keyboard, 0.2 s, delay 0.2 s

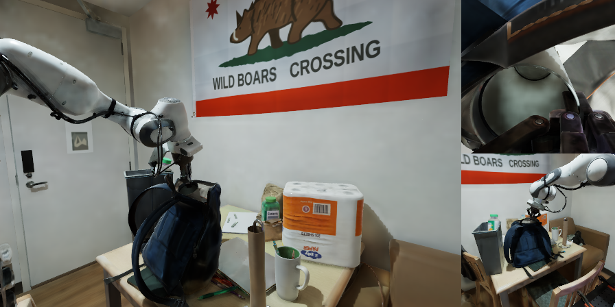R -170 216 867, 6 90 43, -7 -42 90, 5. Camera 567, 0 11 99, 100 2 0

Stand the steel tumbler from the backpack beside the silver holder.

> a1 r26 s9 x5
